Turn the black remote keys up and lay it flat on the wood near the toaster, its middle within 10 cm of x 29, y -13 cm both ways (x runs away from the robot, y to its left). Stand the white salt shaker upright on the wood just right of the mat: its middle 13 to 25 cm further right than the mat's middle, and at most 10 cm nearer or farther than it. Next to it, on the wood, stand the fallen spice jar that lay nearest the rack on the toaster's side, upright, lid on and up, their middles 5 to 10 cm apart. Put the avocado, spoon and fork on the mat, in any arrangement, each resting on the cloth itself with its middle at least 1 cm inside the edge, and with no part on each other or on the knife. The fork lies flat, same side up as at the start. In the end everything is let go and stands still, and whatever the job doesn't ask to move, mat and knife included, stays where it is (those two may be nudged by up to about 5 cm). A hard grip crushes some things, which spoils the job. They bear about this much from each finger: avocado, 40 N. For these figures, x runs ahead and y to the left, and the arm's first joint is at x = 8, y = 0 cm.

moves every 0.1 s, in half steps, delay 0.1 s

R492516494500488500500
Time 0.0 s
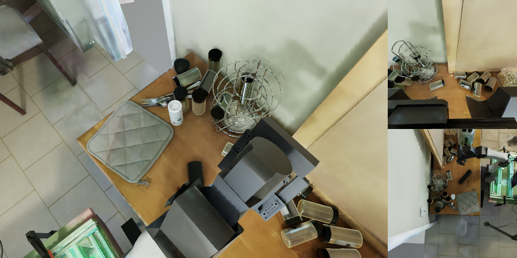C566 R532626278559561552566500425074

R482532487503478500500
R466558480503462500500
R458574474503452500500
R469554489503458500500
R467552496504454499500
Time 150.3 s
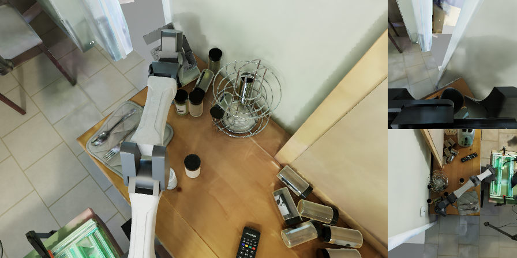C566 R491678391497558581591469526065

R501496501501500499490
R500496500501500499490
R500498500500500500490
R500498500500500500490
R500498500500500500495
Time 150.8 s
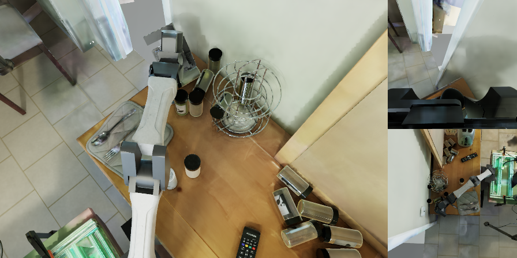C566 R491679391497558581591469526056

R501496499500500500495
R500466500507500499495
R500434497516500499505
R500400497524500496500
R500364497531500494500
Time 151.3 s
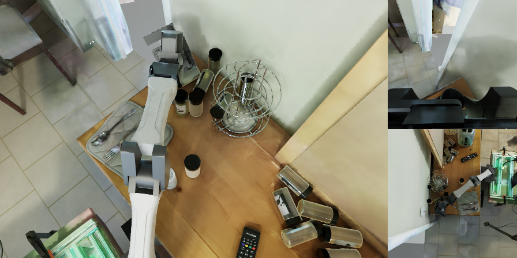C566 R491679391497558582591469526056

R500366500530500496500
R500378506528500494500
R500406503521500496500
R500436500514500497500
R499452496510500499500
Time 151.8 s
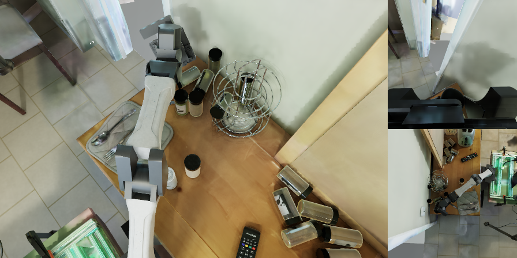C566 R491668391498550587591465523056

R500454494510500499500
R499454496510500499500
R500454500510500499500
R501462504508500497500
R500482503
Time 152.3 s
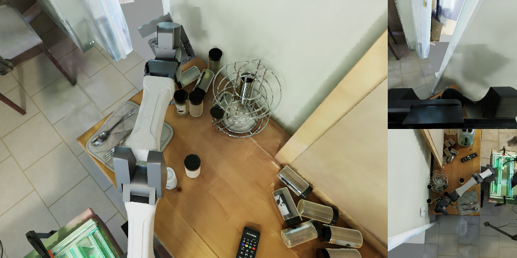C566 R491663390498547588591464522056

hold
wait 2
R486498483496494499500
R472492463493490499500
R458488438490482499500
R448484425489478497500
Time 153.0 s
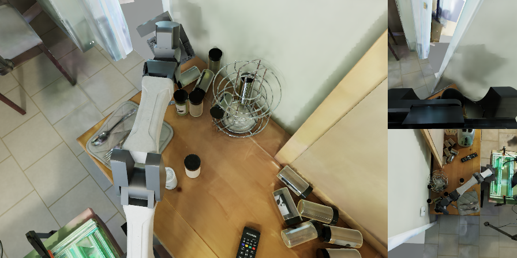C566 R491662387497548588590464523056

R438482426490474499500
R434492428490474499500
R434508422487472499500
R438524418484474499500
R442530416486474500500
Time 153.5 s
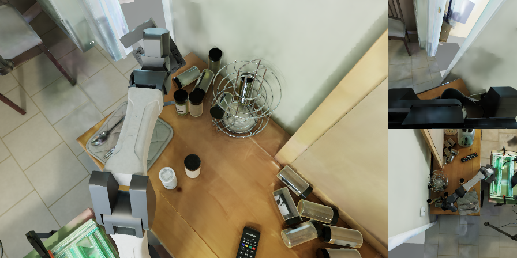C566 R482655373487551585587464535056

R447530415486476500500
R448528416489476500500
R451528416492476500500
R452532415492478500500
R455534418493478501500
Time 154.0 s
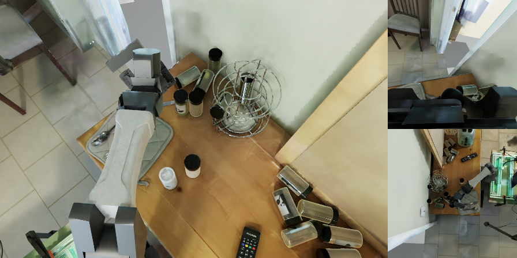C566 R475657356478557579582466547056

R459540419493480501500
R464544418496480501500
R468546422496482501500
R471548422496484501500
R473550425497484503500
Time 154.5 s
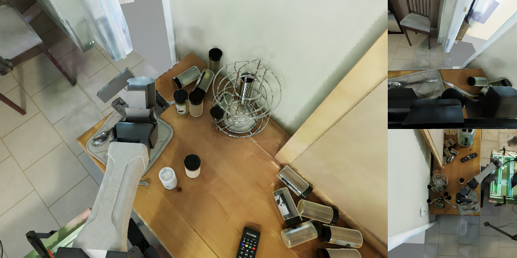C566 R471661341472558576578468554056

R475550429499484501500
R479554436497486503500
R483550449499488501500
R486548460499490501500
R486544466499490501500
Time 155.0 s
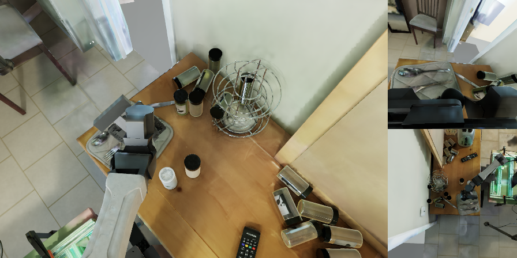C566 R468667326467558574575468558056

R489536477497492503500
R490536484496494501500
R492536491496494501500
R492542491496494501500
R494546491496496501500
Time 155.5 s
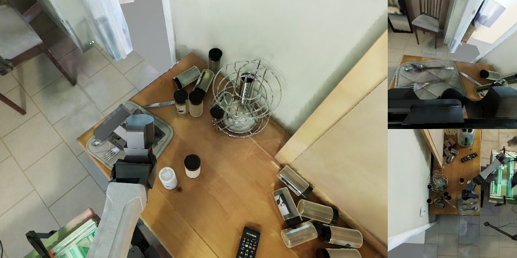C566 R467670324465557574573467560056

R493548490493496501500
R493546493493496501500
R493542493493496501500
R493540493493496501518
R493542490490496501518
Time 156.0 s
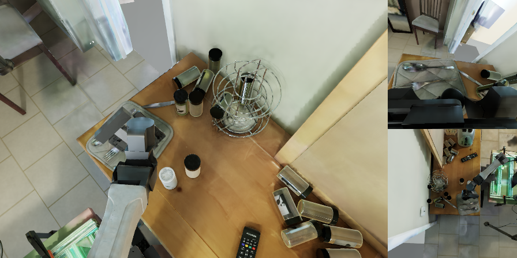C566 R467672324465556575573466559058

R494542489490496501513
R494546486487496501500
R494548483486496503500
R494546483486496503500
R494536486487498501500
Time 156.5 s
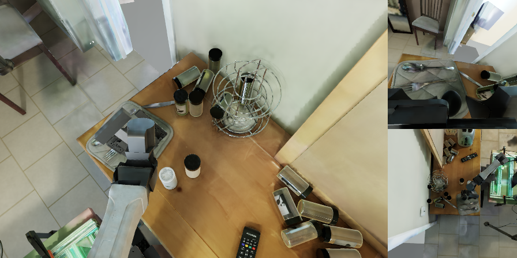C566 R466673324464555575573466560074

R497522492492500500500
R500508494
R501504496
R501504496
R501504496
R501504496
R503504497
R503504497
R503504497
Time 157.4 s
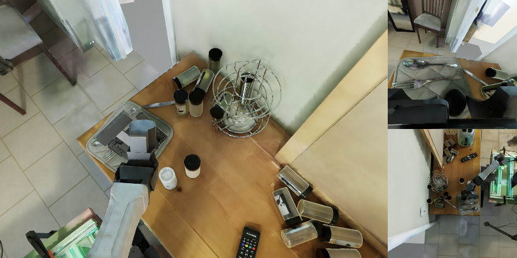C566 R466677323463558573572468561074

R500502497
hold
R500474497
R500448497
R500410486
